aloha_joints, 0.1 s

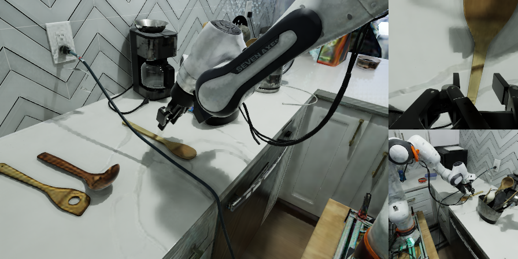R joints 2 0 2 -137 -3 166 4, 608 50 66, 46 4 -89, -4 100 2, 46. Camera 142 535 471, 51 -68 -53, -77 -63 6
[0.034, -0.002, 0.042, -2.390, -0.047, 2.904, 0.076, 0.53]

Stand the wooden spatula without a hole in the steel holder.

[0.039, 0.046, 0.041, -2.386, -0.116, 2.976, 0.134, 0.53]
